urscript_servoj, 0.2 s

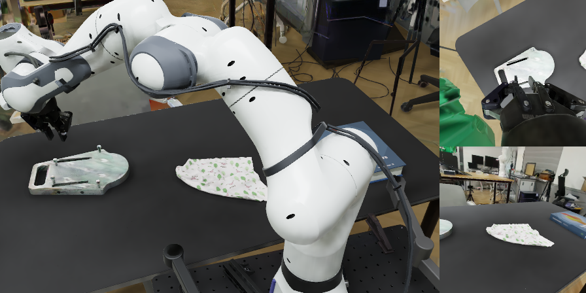R joints 38 48 8 -72 -20 122 -104, 589 496 152, 19 -9 -98, -40 -92 1, 35. Camera -506 307 896, 77 -19 -61, -24 -97 0
servoj([0.6581, 0.8432, 0.1410, -1.2519, -0.3478, 2.1360, -1.8131])
rq_move(152)

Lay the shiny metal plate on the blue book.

servoj([0.7044, 0.9289, 0.1453, -1.1591, -0.4107, 2.2002, -1.8820])
rq_move(150)
